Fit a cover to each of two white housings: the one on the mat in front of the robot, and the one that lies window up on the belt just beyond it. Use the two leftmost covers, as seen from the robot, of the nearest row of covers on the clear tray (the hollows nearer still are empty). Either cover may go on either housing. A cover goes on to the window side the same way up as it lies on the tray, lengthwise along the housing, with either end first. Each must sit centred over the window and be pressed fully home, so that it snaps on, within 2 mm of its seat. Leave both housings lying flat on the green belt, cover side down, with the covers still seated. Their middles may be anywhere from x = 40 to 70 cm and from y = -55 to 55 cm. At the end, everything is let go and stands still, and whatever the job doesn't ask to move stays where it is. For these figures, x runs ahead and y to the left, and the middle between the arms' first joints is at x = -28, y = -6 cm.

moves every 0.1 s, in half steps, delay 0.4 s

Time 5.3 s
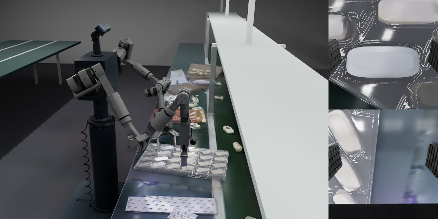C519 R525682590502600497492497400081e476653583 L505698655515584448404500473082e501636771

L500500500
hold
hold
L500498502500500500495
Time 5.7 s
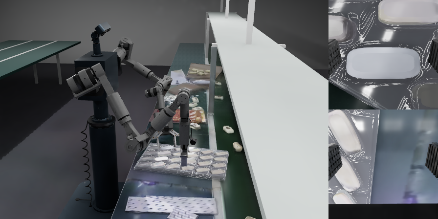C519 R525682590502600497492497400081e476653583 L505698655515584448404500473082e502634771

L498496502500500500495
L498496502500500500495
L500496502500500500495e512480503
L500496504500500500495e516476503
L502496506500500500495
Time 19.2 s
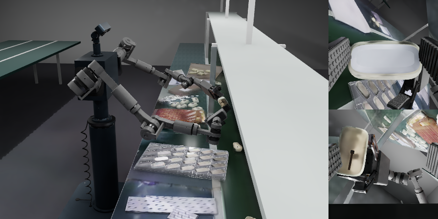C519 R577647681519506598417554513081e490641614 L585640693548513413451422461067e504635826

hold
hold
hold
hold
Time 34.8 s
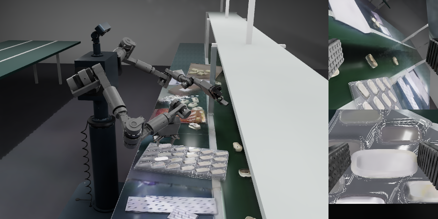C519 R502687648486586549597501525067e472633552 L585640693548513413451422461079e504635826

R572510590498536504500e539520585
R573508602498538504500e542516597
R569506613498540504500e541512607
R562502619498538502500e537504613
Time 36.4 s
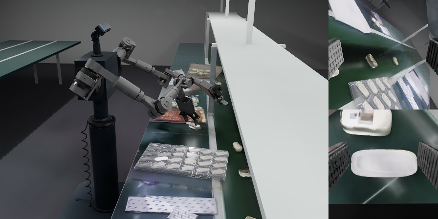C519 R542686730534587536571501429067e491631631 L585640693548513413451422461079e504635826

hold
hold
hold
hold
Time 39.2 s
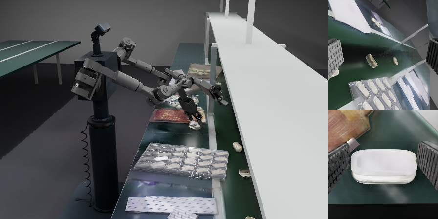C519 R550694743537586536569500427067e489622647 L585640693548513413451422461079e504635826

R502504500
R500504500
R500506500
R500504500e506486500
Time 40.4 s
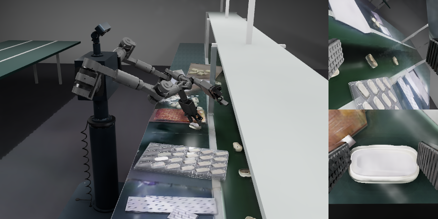C519 R551696742538586535568500427067e490619646 L585640693548513413451422461079e504635826

R500500500
R500502498
R498498498
hold
R502494498
R502490498
R502452500
R502414500
R504442502
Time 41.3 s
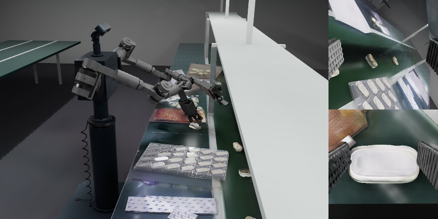C519 R550696742537586535569500427067e491618646 L585640693548513413451422461079e504635826

R504486502
hold
hold
hold
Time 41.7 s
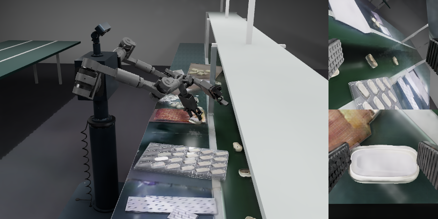C519 R550684743538585536569500427067e492615645 L585640693548513413451422461079e504635826

hold
R498500502504500502500e501506492
R496500504515502507500e504524474
R500496504529506514500e506548449
R508488497544510519500e502568424
R522474478552516518500e494584402
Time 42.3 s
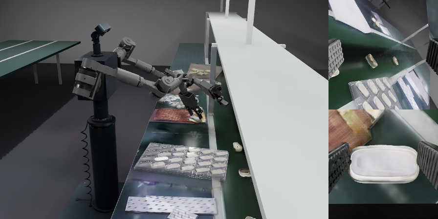C519 R550685742537586536568501427067e493617642 L585640693548513413451422461079e504635826

R540460449557522515500e483594387
R557446415559526513500e468596374
R566438378557530507500e451594368
R566434348552534500500e435586365
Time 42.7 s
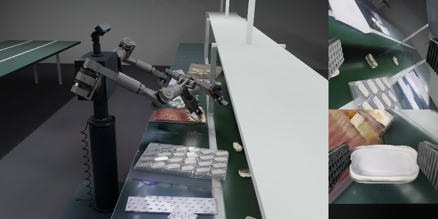C519 R553679741531572562560536428067e491631625 L585640693548513413451422461079e504635826

R556436327546534496500e425574370
R540438322538530493500e420558378
R523444334527526490500e421542394
R505454361521520490500e429530414
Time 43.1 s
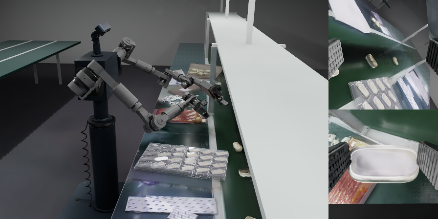C519 R566664716546542578543567439067e481648600 L585640693548513413451422461079e504635826

R496466398513514493500e445518436
R495482440506508496500e467508463
R498492478e487504485
R500500494
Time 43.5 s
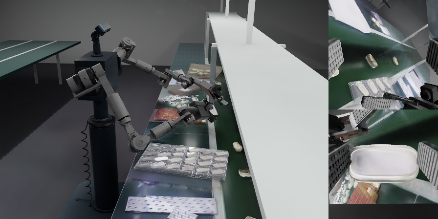C519 R571651684562522575537576447067e468657581 L585640693548513413451422461079e504635826

hold
hold
hold
L508498505498498502500e500502498
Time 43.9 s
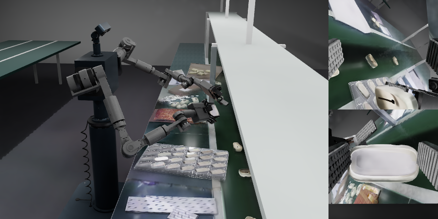C519 R570650679564520575538577448067e463659575 L585640693548513413451422461079e504635826

L529496514497492506500e500504494
L556492527495484514500e501506486
L580492542494478521500e502508480
L591494553488474527500e502510474
L591510561485474537500e501514468
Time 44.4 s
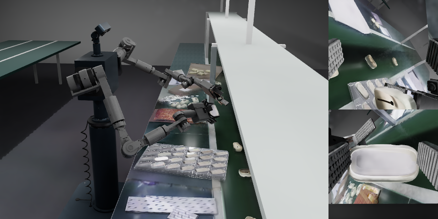C519 R570650679564520575537577448067e463659575 L588639694550513414454421461079e504636825

L579528560484476545500e501514464
L561542553478478552500e501516460
L533560537475484558500e498518456
L503574518471492565500e496518452
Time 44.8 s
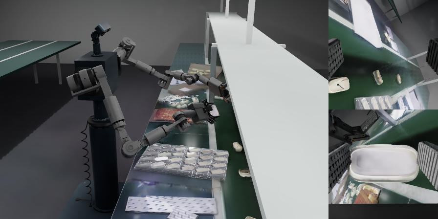C519 R570650679564520575538577448067e463659575 L607641706562521424481410460079e504638820

L471572490467502567500e496516450
L441562467463510565500e494516450
L417544447459516564500e492518450
L402522432455520560500e490516451
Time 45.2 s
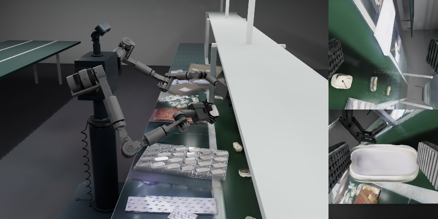C519 R570650679564520575538577448067e463659575 L614655715558536427527407476079e503642811

L394496426452524554500e490514453
L394476432454526546500e490512457
L405458440455524538500e491510461
L418454453460522529500e491508467
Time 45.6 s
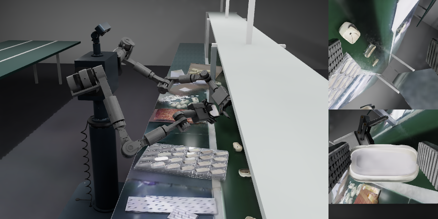C519 R570650679564520575538577448067e463659575 L597665704530533411568427496079e502645801

L433454467466518523500e492506473
L454462480475512516500e492506481
L475478488485506509500e495504488
L492492495494502502500e500500494
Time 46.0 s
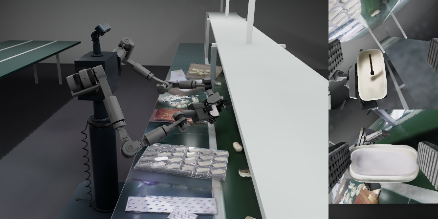C519 R570650679564520575538577448067e463659575 L575658691505506400587450501079e500648793

hold
hold
hold
hold
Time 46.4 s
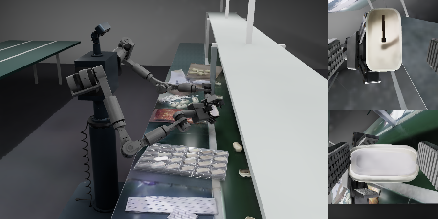C519 R570650679564520575538577448067e463659575 L568652688499493400591458502079e499648789

L501500486e505492492
L503502460498500502500e512480477
L500502456e514478473
L498500478e507488485
L498500494
hold
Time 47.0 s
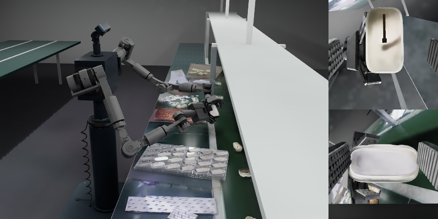C519 R570650679564520575538577448067e463659575 L568653684499493400591458502079e499647788

hold
hold
hold
L500500500500502500460
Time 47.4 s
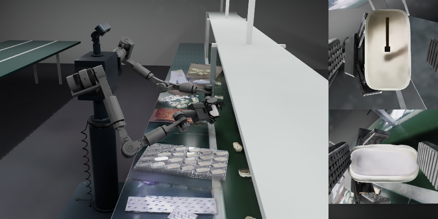C519 R570650679564520575538577448067e463659575 L568653681499493400591458502079e500645785

L500500500500502500460
L502498500500500500467
L500500500500500500487
L500500500500500500494
L500500500500500500494
L500500500500500500494
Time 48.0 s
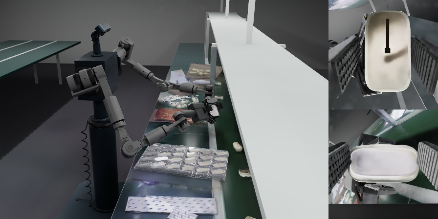C519 R570650679564519575538577448067e463659575 L568653681499493400591459502043e501645785

L500500500500500500504
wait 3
R500500500500500500514
R498500500500500500514
R498500500500500500512
R500500500500500500505
hold
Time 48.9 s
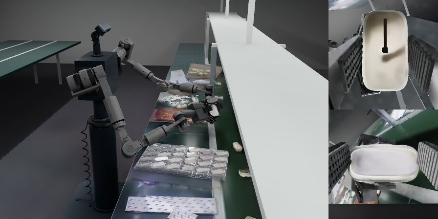C519 R570650679564519575538577448069e463659575 L568653681499493400591458502043e501645785

hold
hold
hold
hold
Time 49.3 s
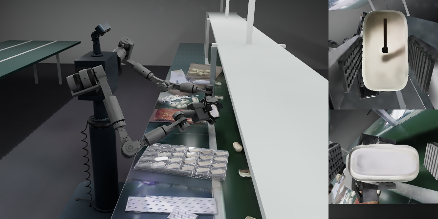C519 R570650679564519575538577448079e463659575 L568653681499493400591458502043e501645785

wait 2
L500504502504500496500e500500502
L502518506511500485500e505496508
L507538511522502470500e511490513
L516556523535504457500e515484517
L523568536542506446500e516482525
L532576548549510436500e517480531
L541584565554514429500e519478533
L551582582558518425500e517476535
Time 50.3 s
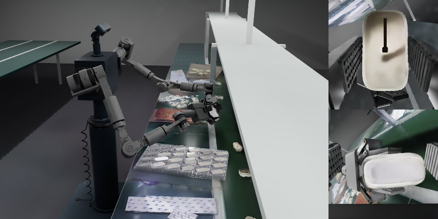C519 R570650679564519575538577448079e463659575 L570663685497514401576436489043e503642789

L558576596562524425500e517474535
L563568605564530429500e519470533
L568558615565532431500e517472533
L570542617565534434500e513474533
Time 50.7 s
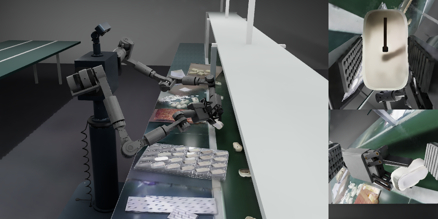C519 R570650679564519575538577448079e463659575 L578679698503549413537418455043e507638794

L563530611562534445500e512474527
L558518602556534453500e512476523
L551510588551532462490e510478519
L540504571542526470504e507482515
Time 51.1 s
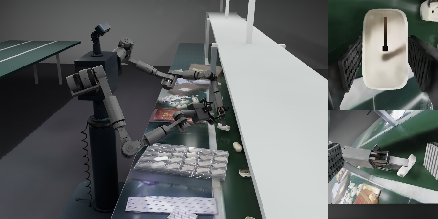C519 R570650679564519575538577448079e463659575 L595692725523582447475452416043e511631801

L528500552530520479500e503488514
L514502529519512488500e503494508
L505500510506504496500e500498504
hold
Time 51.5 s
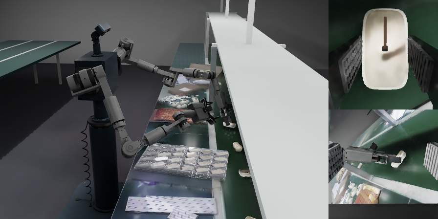C519 R570650679564519575538577448079e463659575 L605695743536588470448493415043e512628805

hold
hold
hold
L502502500
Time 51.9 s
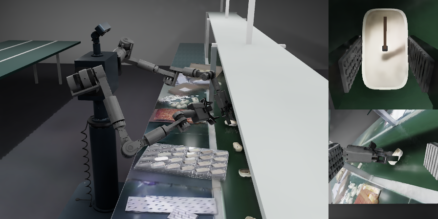C519 R570650679564519575538577448079e463659575 L606694745539588474444500417043e513627807

L500504500
L500504500
L500506500
L500506500
L500504500
L500504500
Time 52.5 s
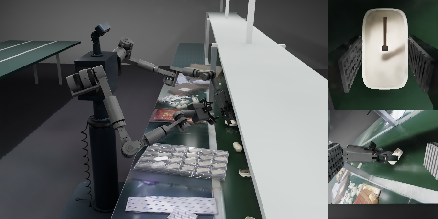C519 R570650679564519575538577448079e463659575 L606694745539588473444500417043e513627807

L500506500
L500506500
L500504500500500500490
L502504500500500500504
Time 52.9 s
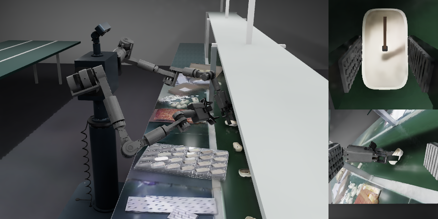C519 R570650679564519575538577448079e463659575 L606695745539588473444500417043e512627807

L502506500
L500504500
L500504500
L500506500
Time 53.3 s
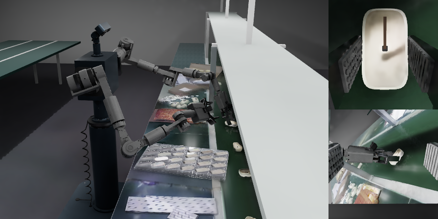C519 R570650679564519575538577448079e463659575 L607696746539588473444500417043e512627807

L500506500
L500506500
L500504500
L500504500
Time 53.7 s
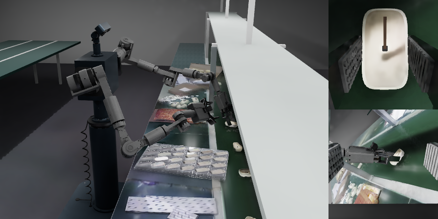C519 R570650679564519575538577448079e463659575 L607697745539588473444500417043e512628806

L500504500
L500506500
L502506500
L500504500
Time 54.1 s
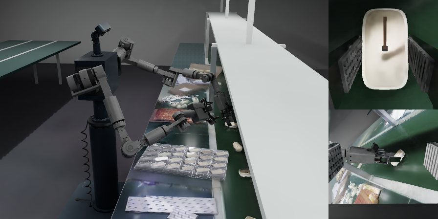C519 R570650679564519575538577448079e463659575 L607698745539588473444500417043e512628806

L500500500
hold
hold
hold
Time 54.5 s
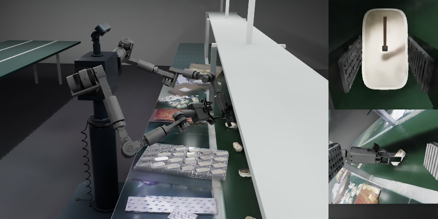C519 R570650679564519575538577448079e463659575 L607698745540588473444500417043e512628806

L500500500500500500538
L500500500500500500538
L500500500500500500529
L500500500500500500510
L500454500
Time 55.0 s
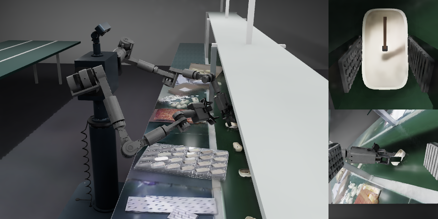C519 R570650679564519575538577448079e463659575 L607699745540588473444500417061e512628806

L500410500
L506392498
L504394500
L504438500
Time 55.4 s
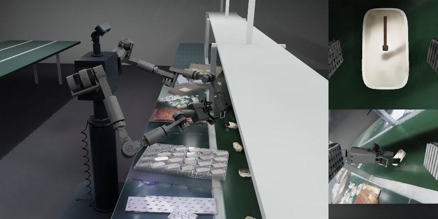C519 R570650679564519575538577448079e463659575 L606694746538589474444500417080e513625807

L504482500
hold
hold
hold
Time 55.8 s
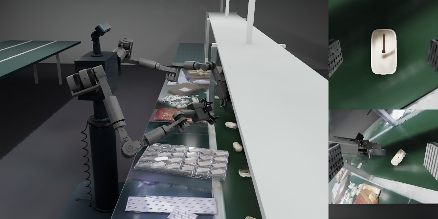C519 R570650679564519575538577448079e463659575 L607676745540588473444500417080e516620809

hold
hold
hold
hold
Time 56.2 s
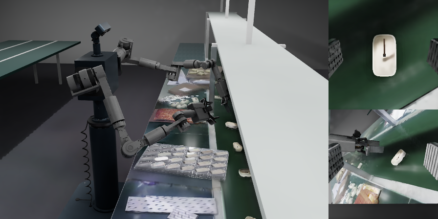C519 R570650679564519575538577448079e463659575 L607676745540588473444500417080e516619809

hold
hold
hold
hold
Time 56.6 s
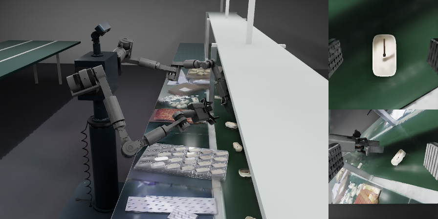C519 R570650679564519575538577448079e463659575 L607676745540588473444500417080e516619809

hold
hold
hold
hold
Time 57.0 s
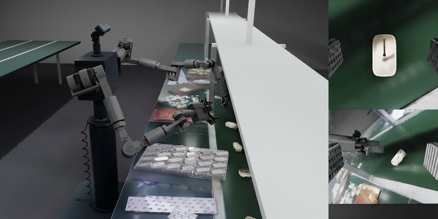C519 R570650679564519575538577448079e463659575 L607676745540588473444500417080e516619809

done
